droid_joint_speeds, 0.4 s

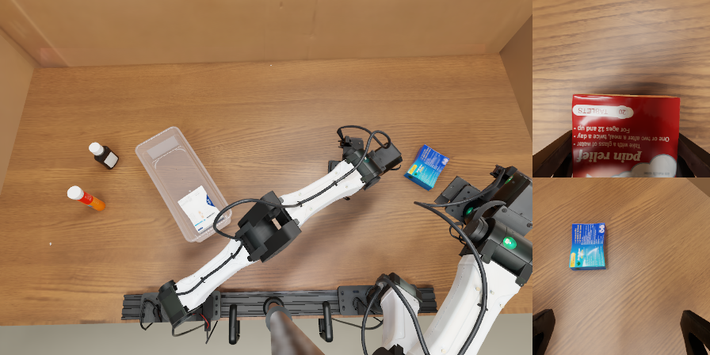R joints -38 52 57 -57 1 1, 194 -411 235, 49 -40 -77, -64 -77 0, 94. L joints -58 151 137 -63 -18 -52, 339 -199 29, 37 -2 -93, -8 -100 -1, 68. Camera 23 29 900, 34 -1 -94, -3 -100 -1

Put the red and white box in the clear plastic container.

[0.00, 0.00, 0.00, 0.00, 0.00, 0.00, 0.00, 0.00, -0.03, -0.05, 0.03, -0.01, 0.00, 0.37]
